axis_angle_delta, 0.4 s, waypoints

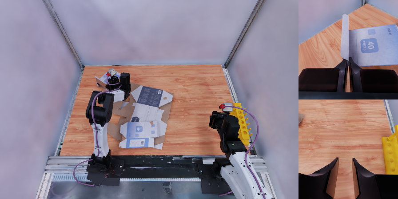R 273 -292 129, 92 1 -39, 1 -100 1, 30. L 492 374 86, 48 86 -20, 84 -51 -18, 2. Camera -146 34 953, 53 5 -85, 6 -100 -2

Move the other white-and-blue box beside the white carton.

right position: 0.0 0.0 0.0; gripper: 3.0
left position: -1.9 0.3 0.1; rotation: 0.26 0.02 0.97 5.8; gripper: 3.5
